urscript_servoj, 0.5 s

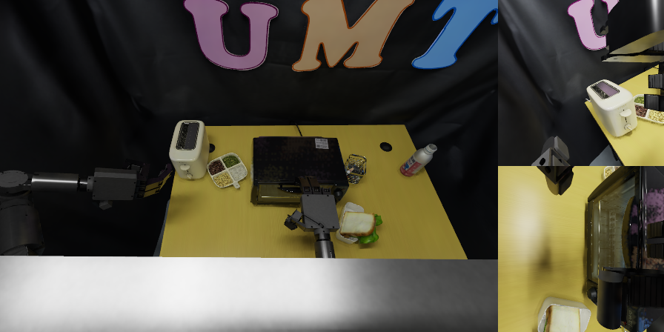R joints -116 102 -142 72 47 62 116, 366 -165 219, 22 23 -95, -85 52 -7, 124, tips -60 -29 152, -103 -170 146, -79 -190 142, -6 -90 64. L joints -91 -74 -124 75 -71 -107 4, 462 382 306, 84 33 -44, 33 -94 -7, 128, tips -62 48 146, -95 191 126, -74 219 119, -11 105 32. Torso joints 289. Base. Camera 61 0 970, 53 1 -85, 1 -100 0
servoj([-2.0161, 1.7763, -2.4716, 1.2628, 0.8286, 1.0880, 2.0273]) # right
rq_move(0) # right
set_thumb([-0.060, -0.029, 0.152]) # right
set_index([-0.103, -0.170, 0.146]) # right
set_middle([-0.079, -0.190, 0.142]) # right
set_ring([-0.006, -0.090, 0.064]) # right
servoj([-1.5886, -1.2881, -2.1702, 1.3099, -1.2329, -1.8703, 0.0695]) # left
rq_move(2) # left
set_thumb([-0.062, 0.048, 0.146]) # left
set_index([-0.095, 0.191, 0.126]) # left
set_middle([-0.074, 0.219, 0.119]) # left
set_ring([-0.011, 0.105, 0.032]) # left
set_torso([0.289])
set_base([0.000, 0.000, 0.0000])

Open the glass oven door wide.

servoj([-1.9564, 1.8147, -2.4545, 1.0871, 0.8045, 1.1660, 2.1247]) # right
set_middle([-0.076, -0.187, 0.143]) # right
set_index([-0.095, 0.192, 0.126]) # left
set_base([0.000, 0.000, -0.0004])
